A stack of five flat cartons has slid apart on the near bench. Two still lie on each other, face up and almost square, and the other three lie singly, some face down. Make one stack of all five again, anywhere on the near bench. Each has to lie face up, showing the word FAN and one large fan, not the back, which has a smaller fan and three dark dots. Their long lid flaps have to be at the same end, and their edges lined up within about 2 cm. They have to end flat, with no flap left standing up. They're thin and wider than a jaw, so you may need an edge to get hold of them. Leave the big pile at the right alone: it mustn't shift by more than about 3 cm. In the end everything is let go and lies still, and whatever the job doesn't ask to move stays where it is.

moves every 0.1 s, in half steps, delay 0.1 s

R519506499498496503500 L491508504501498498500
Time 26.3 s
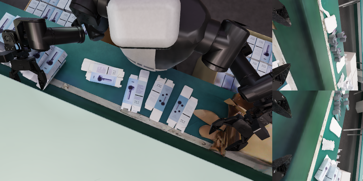C580 R379701285499560420400499500092e452693364 L591702225440558444430497571093e604681339

R539510500493490508500 L481514510504498498500
R580524502488480514492e580498553 L459528520506496497500
R606534504483474518492e590480605 L446540526508492493500e495476545
R630548510485470519487 L431546536510492494494e498468552
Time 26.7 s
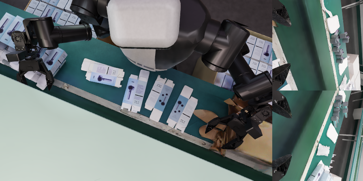C580 R389703283503553415401489490090e461692370 L586706226445561443427497568093e602681342

R639554511485468519490 L429550542513494494494
R644554511485466519488e550434617 L426552540513492494492
R644558511486466517492e534440589 L423550537511492493495
R645556509485466519489 L420548539510492494494e509478521
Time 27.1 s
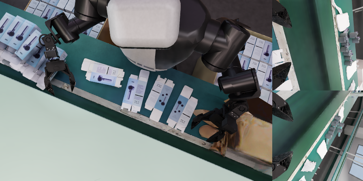C580 R416710283515542410409470471076e474683393 L574716233453568444422497562086e600677350

R642554506484466521492 L420548539512492495500e516482512
R638552505483468518488e500474532 L425550542513496494495
R637548503483468518491e481480528 L422546538511494493500
R641552507484464521488 L421546537510494494494
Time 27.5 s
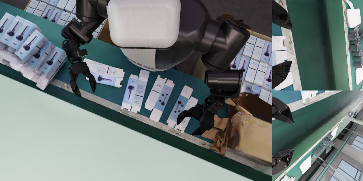C580 R443719284530533411425450456065e477677400 L561726239462575446417498556081e600675352

R640548505481464521491 L415544536509494496500e482520487
R628542507480464523489e473510494 L419546536512492495494e475524483
R621536507477462524493e462512494 L422548538512494495500
R613532521476454530492 L424544532510492494495
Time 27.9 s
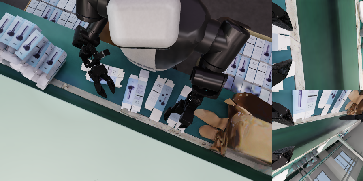C580 R471728285547527416448432449052e474678400 L548736246470581449413499550075e595679350

R603528522473452531495 L424548535512492495500
R591526522469452533493e465522473 L428542528508494498500
R587526522469454533495e468516479 L442542524506496497500
R594522529470450536493 L459538520504498498500
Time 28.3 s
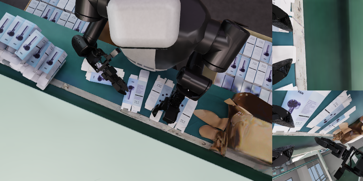C580 R492735291568526431484414452045e468682395 L535745252477585453410500544071e586683348

R597518524468450535495 L463534516503498499500
R591514518468452532493e451500497 L476526514
R591512522470454531495e427496502 L483518509503500499500
R573512526480462523500 L492508502e512508484
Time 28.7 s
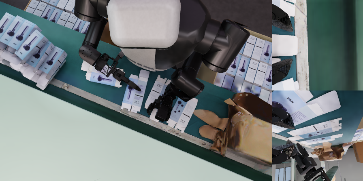C580 R510740295580532450521406472038e462684393 L529751255478586454410500543071e586684347

R556502519486474513500 L494502499e517506482
R523502504492488507500 L506500494
R511498502e485498498 L502500497
R500500500e487498499
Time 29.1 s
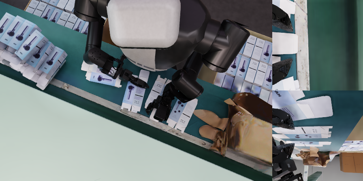C580 R519741298584536460532407485036e456683392 L528752256478587455410500543071e587684345

hold
hold
hold
L503502499
L504506498
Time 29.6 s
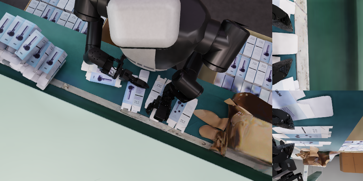C580 R519741298584536460532407485036e455683392 L528752256478587455410500543071e587684345

L503508499
L504510500e525502484
L504508500e532502481
L512506495
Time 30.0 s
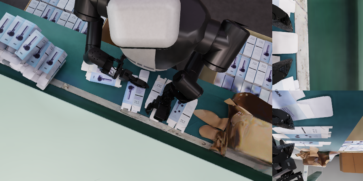C580 R519741299584536460532407485036e455683392 L528753256478587455410499543071e590685344

L504506498
L500508500
L500506500e525502480
L499506502e533502475
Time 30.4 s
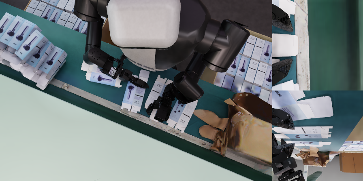C580 R519741299584536460532407485036e455683392 L529754255478587455410500543071e592685342

L505508496
L502508501
L500500500
L500500500
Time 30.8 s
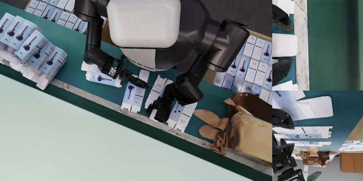C580 R519741299584536460532407485036e455683392 L529755254478586454410500543071e596685339

hold
hold
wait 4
R501498498 L502500501499500502494
L501498503499500502494
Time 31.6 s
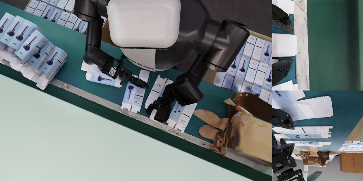C580 R519741299584536460532407485036e455683392 L529754254478586454410500543071e596685339

R504498498 L502498504500500500479
R504496498 L501496505500500500482e521498487
R506494497 L501496505500500500483e527498481
R506494497e490498501 L502500504501502498490
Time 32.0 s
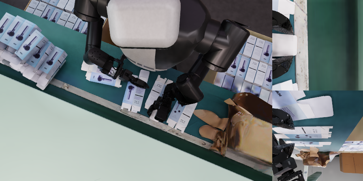C580 R519741298584536460533407485036e455683392 L529753255478586454409500542053e598684338

R507492495e488498500 L501500503502502501495
R505496499 L499498502503500506495
R506496497 L499492502508500518495e536488490
R505494496 L502486501511500525506e546482487
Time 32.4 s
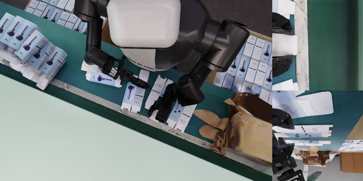C580 R521740298584536460532407485036e454683392 L528753255474586456410495543051e601684337

R511494493 L516486493512500528500
R517498491 L511486493514498531500
R530506485 L517492491511498525500
R540514479 L514496492510498519500
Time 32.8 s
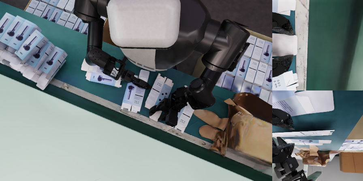C580 R523740296584536460533407485036e455684391 L528750256456582465414471542051e608680335

R539512481501502498489e505510484 L509498496506500510500
R534510485501502498489e498506487 L506500497e518492492
R520508498502498501467 Le518492492
R509502501500498500472
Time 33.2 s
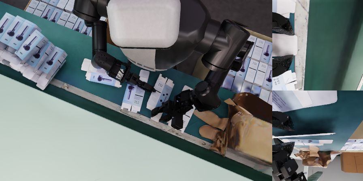C580 R529743293584536460532407484024e456686388 L529749255450580467416464540051e611679334

R502498497498500499482 L499500502500500500519
L499500502500500500519
L499498502500500500516
L500498500500500500507
